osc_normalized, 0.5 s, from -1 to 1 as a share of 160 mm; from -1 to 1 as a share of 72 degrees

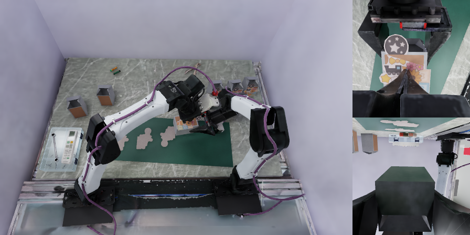R 256 -126 128, -11 81 -58, -99 -13 0, 63. L 251 -118 188, 9 -53 -84, -99 -14 -2, 0. Camera -160 24 952, 48 -9 -87, -8 -100 6

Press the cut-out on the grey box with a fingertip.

[0.003, 0.000, 0.010, 0.006, -0.003, -0.001, -0.18, 0.008, 0.003, 0.094, 0.004, 0.003, -0.001, 1.00]
